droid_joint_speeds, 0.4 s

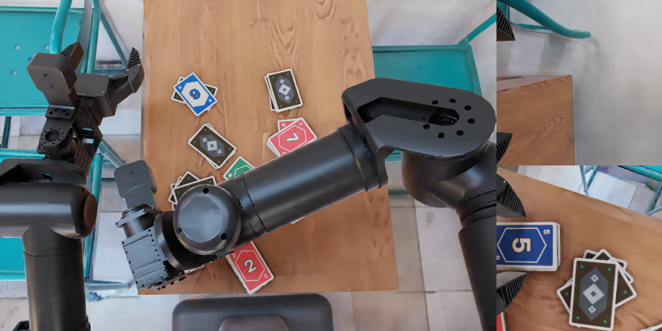R joints -79 -3 107 -109 -159 0 -77, 214 119 35, 0 0 -100, 34 -94 0, 61. L joints -1 10 1 -117 9 41 -6, 578 232 118, 94 -15 -29, -15 -99 1, 94. Camera 189 -1 750, 24 -1 -97, -4 -100 0

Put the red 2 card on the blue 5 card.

[-0.07, -0.30, 0.05, -0.39, 0.05, 0.06, -0.01, 0.35, 0.00, 0.00, 0.00, 0.00, 0.00, 0.00, 0.00, 0.00]
